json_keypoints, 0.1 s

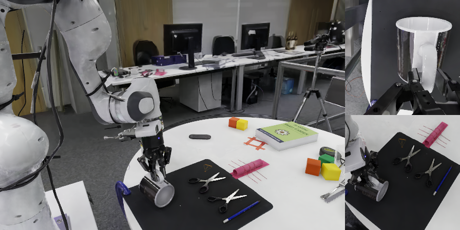R 391 55 106, 1 -22 -97, 98 20 -3, 30. Camera 123 -586 615, 42 82 -37, 88 -47 -3
{"arm": {"points": [389.6, 82.2, 222.8, 366.8, 50.2, 106.7, 415.7, 60.2, 105.1]}}

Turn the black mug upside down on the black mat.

{"arm": {"points": [387.1, 55.1, 236.0, 361.7, 53.6, 116.1, 409.7, 64.5, 115.9]}}
